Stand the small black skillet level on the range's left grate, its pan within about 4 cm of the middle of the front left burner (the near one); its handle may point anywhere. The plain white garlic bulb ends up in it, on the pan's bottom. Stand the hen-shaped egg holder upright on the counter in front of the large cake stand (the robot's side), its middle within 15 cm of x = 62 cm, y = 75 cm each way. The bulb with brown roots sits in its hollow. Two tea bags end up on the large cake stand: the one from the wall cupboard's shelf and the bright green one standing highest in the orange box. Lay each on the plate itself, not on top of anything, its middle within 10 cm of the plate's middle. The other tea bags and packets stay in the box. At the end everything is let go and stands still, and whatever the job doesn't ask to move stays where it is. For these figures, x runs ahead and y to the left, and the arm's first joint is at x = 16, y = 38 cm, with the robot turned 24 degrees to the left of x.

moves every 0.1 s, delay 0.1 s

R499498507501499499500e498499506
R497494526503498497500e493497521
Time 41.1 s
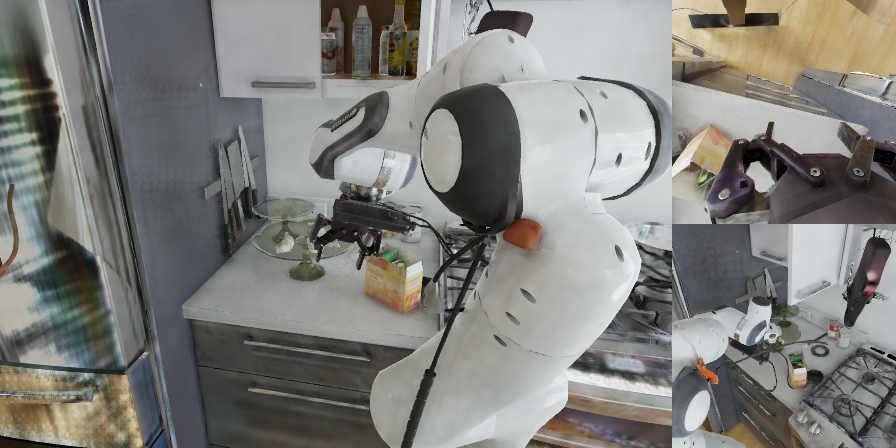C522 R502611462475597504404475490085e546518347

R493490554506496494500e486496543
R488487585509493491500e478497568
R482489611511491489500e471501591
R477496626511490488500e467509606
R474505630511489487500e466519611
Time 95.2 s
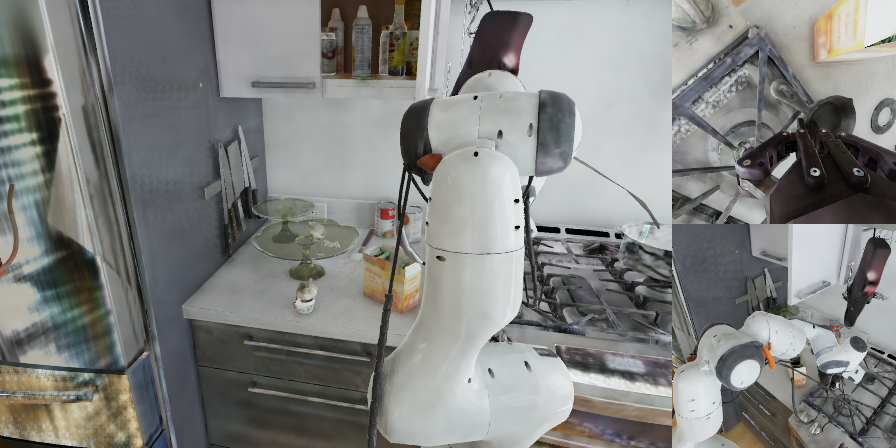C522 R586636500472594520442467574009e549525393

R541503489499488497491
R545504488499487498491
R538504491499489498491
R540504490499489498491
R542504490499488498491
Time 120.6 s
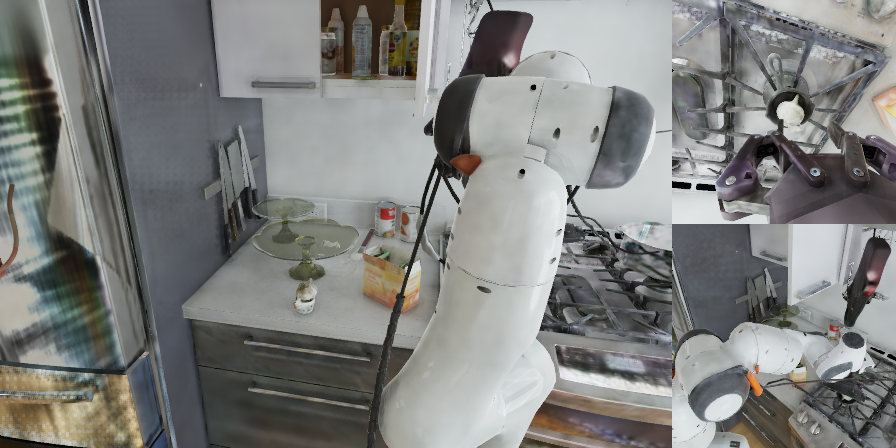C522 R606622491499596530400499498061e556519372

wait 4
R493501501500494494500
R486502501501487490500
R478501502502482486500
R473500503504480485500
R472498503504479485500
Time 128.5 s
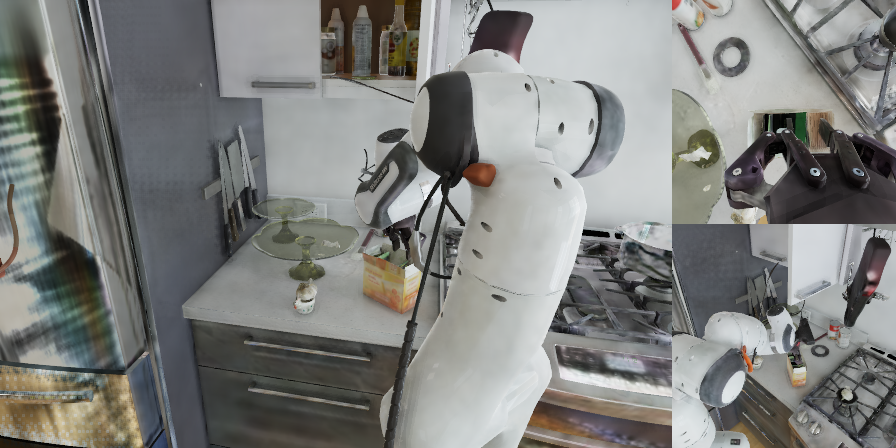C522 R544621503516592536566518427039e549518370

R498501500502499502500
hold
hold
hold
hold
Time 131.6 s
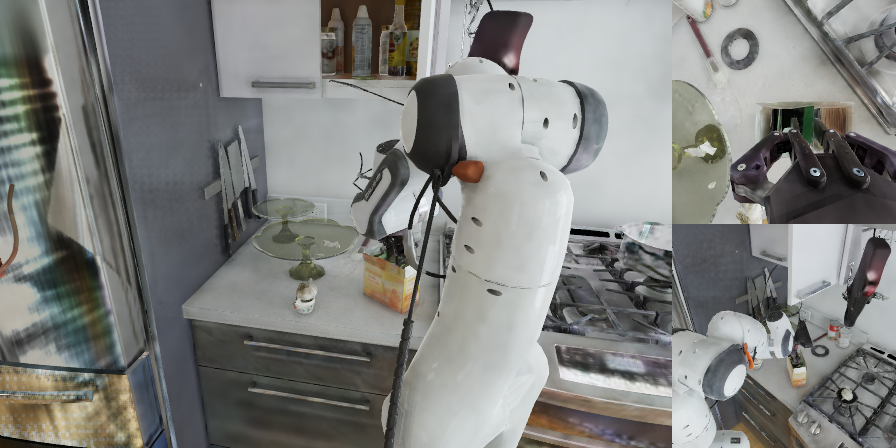C522 R539626505511591540566523429025e547519374

R496498511498501498500
R497499510498501497500
R498500508498501497500
R499501506498501497500
R500502505498501497500
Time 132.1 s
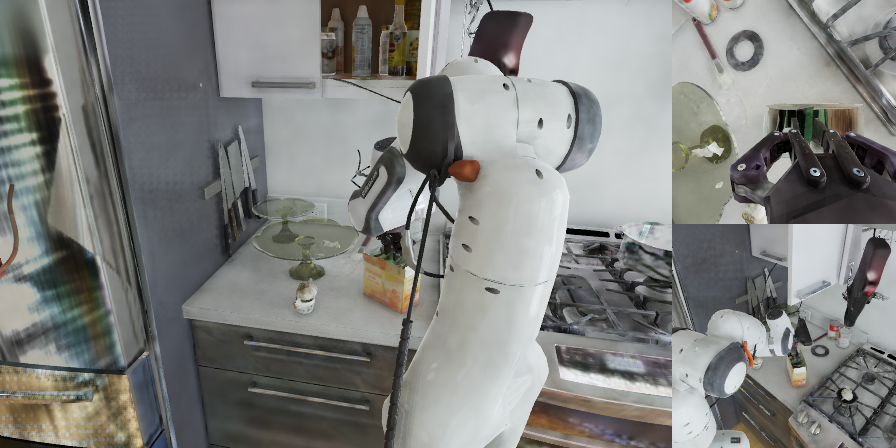C522 R538625507510591541566524429025e545519375

R501502505498501497500
R501501505498501498500
R501501505498501498500
R501501504
R501501502
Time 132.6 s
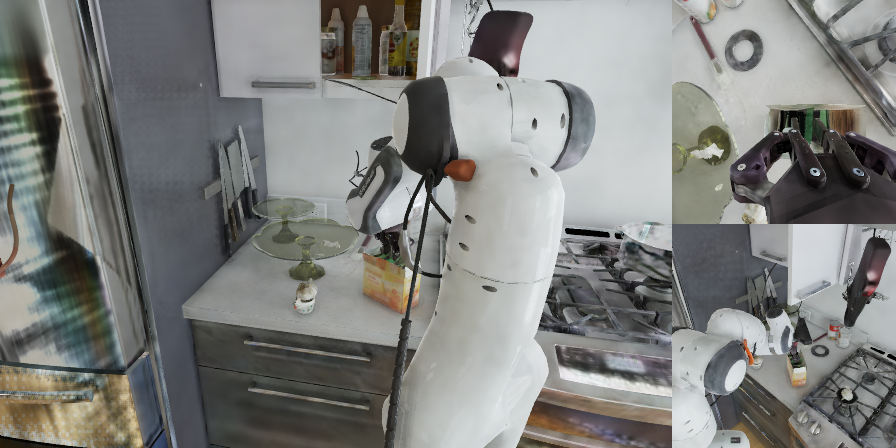C522 R538625508512591539567521429025e544519376

hold
R502500499
R502499499
hold
hold
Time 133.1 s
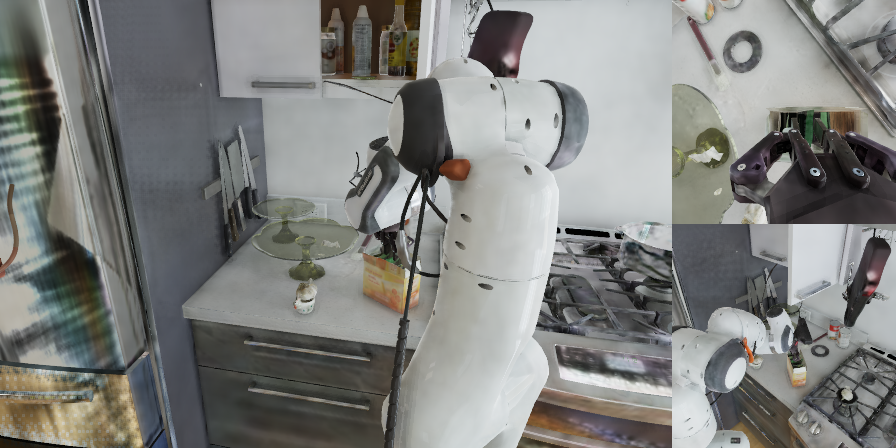C522 R538625509513591538566521428025e544519377

R499499499
R499499499
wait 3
R499500499
hold
R499501499
hold
R499501499500500500474
R499501499500500500474
R499501499500500500478
R499501499500500500487
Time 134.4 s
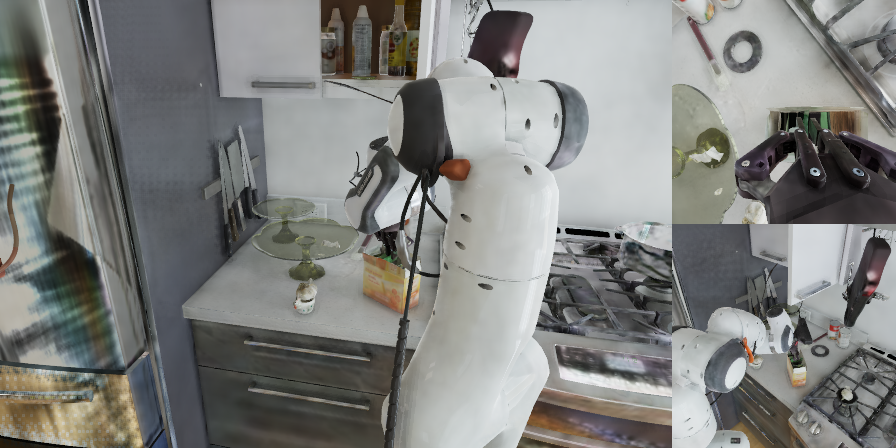C522 R538625509513591538566521428003e544519377

hold
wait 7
R500496500499500499499
R500491500498500497499
R499486501497500496499
R500481503497500495499
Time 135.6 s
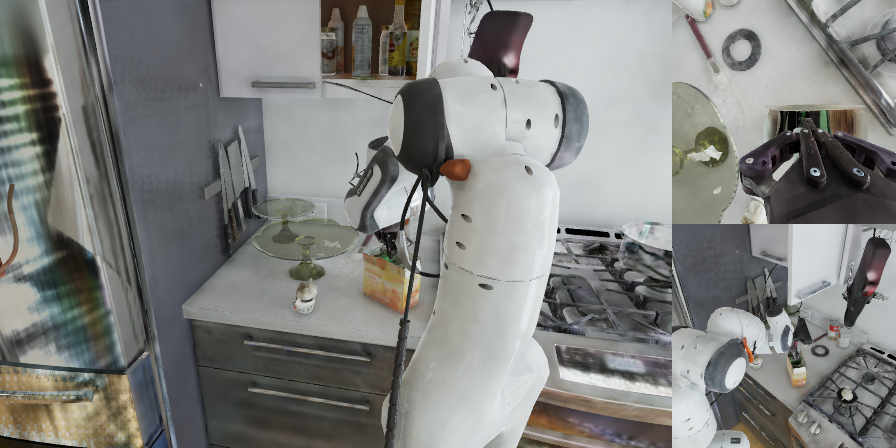C522 R538625508513592537566520428001e544519377

R501478505497500494499
R502478505497500493499
R502478505496500493499
R502479506496500493499
R502479506497500493499
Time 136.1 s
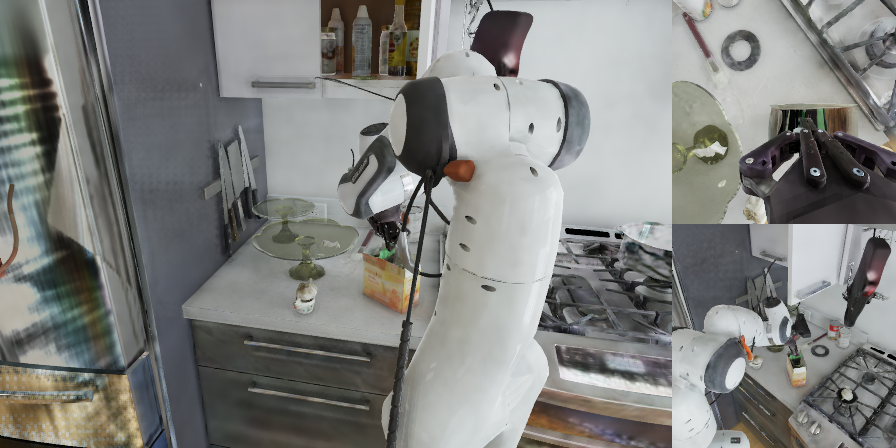C522 R537619508518593532567512427001e543519376

R502479507497500493499
R500473506499500490499
R498466506501500487499
R495458505504501485499
R493454504505501484499
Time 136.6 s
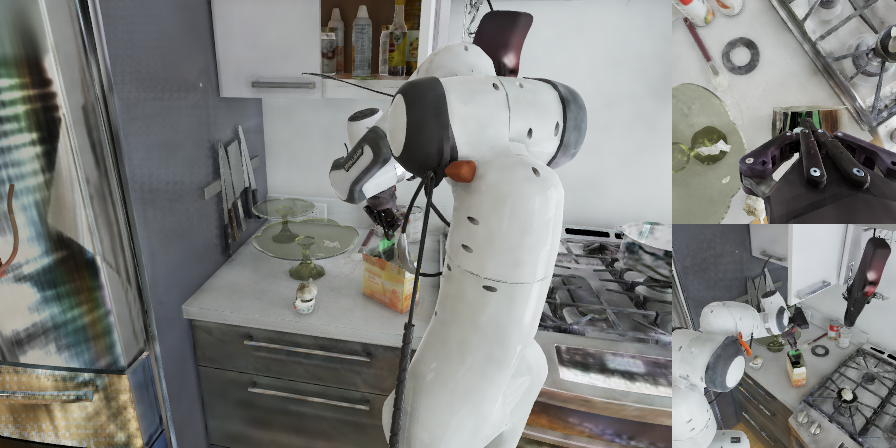C522 R536611508525592530568505427001e543519376

R496465503505501488499
R500477504503501492499
R504489504502501495499
R506494505501501496499
R506496505501501497499
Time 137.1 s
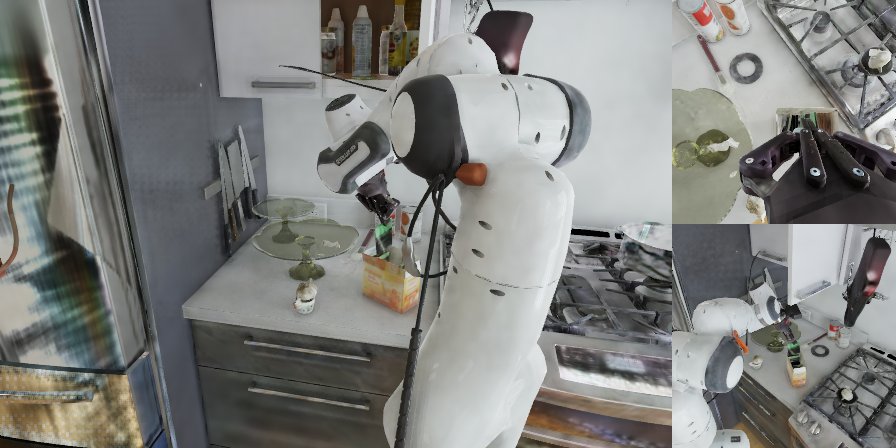C522 R533602508534588533568501427001e543519373

R505496505501501497499
R504496505
R503497504
R501499504
R500501503
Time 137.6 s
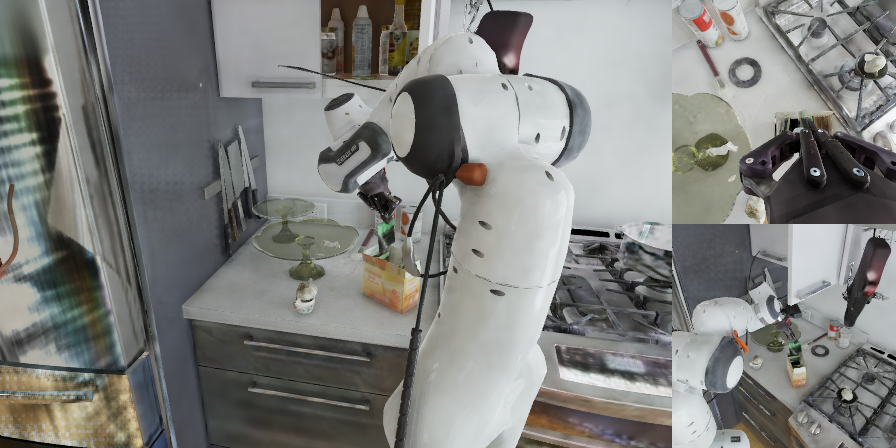C522 R535601508536587534568500427001e543519373

R500502502
R500502502
hold
hold
hold
